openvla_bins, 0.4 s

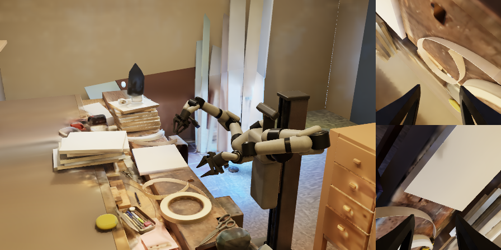R -66 39 2087, -47 88 -5, -36 -24 -90, 45. L 59 210 1651, -78 51 37, 38 85 -37, 44. Base. Camera 913, 0 -94 -34

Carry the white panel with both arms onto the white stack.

113 135 133 122 137 115 127 110 115 173 157 144 125 127 128 128 128
